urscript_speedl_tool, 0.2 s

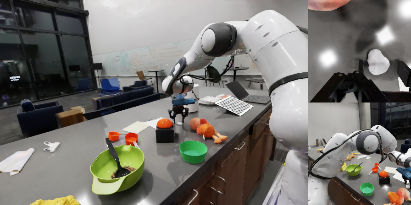R 141 399 950, 1 100 0, -99 1 -16, 56. Camera 413, -2 25 97, 100 7 0

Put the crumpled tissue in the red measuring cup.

speedl(in_tool([0.000, 0.002, 0.000, -0.01, 0.01, 0.03]), a=5)
rq_move(208)
